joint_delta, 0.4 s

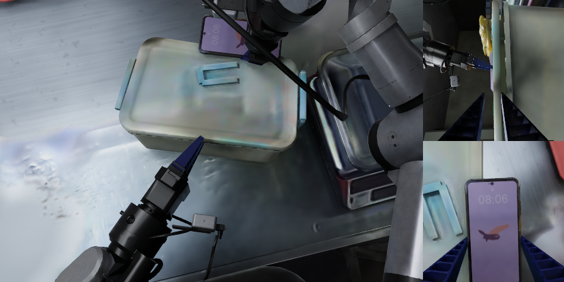R joints -87 -49 48 -57 -85 86 -134, 560 -185 201, 24 29 -92, 93 -35 13, 81. L joints -11 38 -45 -132 -23 20 131, 365 -47 199, 67 -75 -3, -3 2 -100, 28. Camera 176 -25 914, 26 -6 -96, -22 -97 0

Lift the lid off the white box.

R464491495494482558527489 L479499500519511499496493
